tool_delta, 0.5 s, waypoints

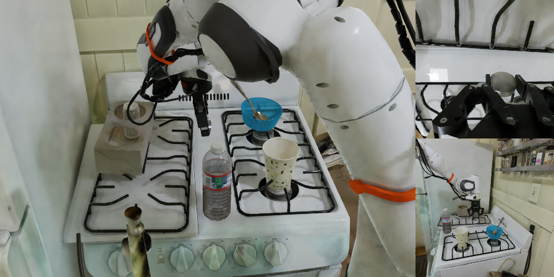R -11 646 976, 13 99 2, -5 -1 100, 44. Camera 759, 0 57 82, 100 0 0

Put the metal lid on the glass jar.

R578509424501610503460
